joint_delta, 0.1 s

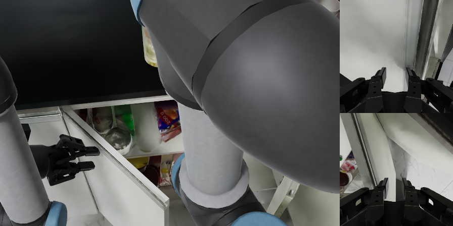R joints -260 -96 145 -141 -89 -19, 193 -513 -48, 3 -4 -100, -88 -48 0, 25. L joints -200 -46 147 -229 -140 -57, 353 24 -78, 10 -86 -50, 26 -47 85, 35. Camera -114 -32 696, 56 -17 -81, -29 -96 0

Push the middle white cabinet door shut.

R527508496490503480499 L474520497438530430501
